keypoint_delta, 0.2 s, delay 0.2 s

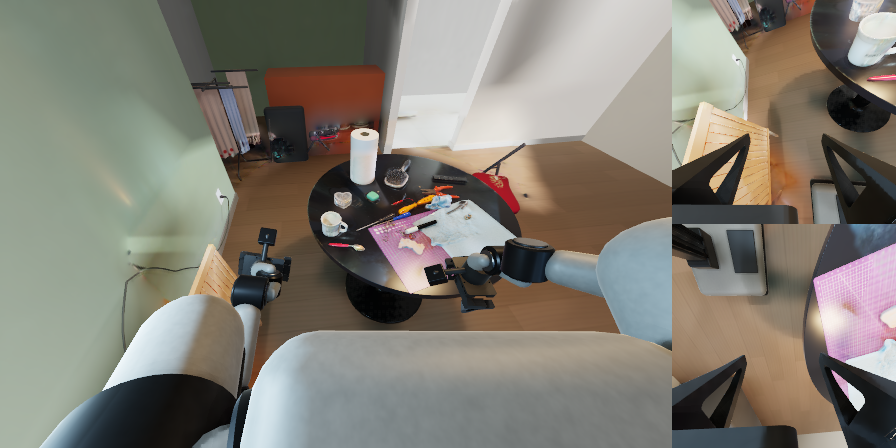R 319 553 284, 0 100 0, 0 0 100, 89. L -206 563 396, -14 64 76, 98 21 -1, 89. Base. Camera 668, 0 72 70, 100 1 0

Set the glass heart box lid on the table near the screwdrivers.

R500500500500500500500500500 L500500500496499500505500500 B518510496
